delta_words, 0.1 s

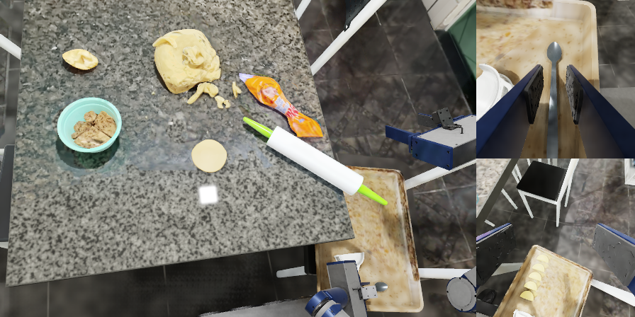R 467 633 345, -25 76 60, 92 0 39, 84. L 464 922 2, 70 71 8, 11 1 -99, 24. Camera 695, 12 92 36, 99 -13 0

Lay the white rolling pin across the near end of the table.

R right 1 up 2 away 1 tipaway 0 close 1 L up 12 near 1 tipaway 0 open 1
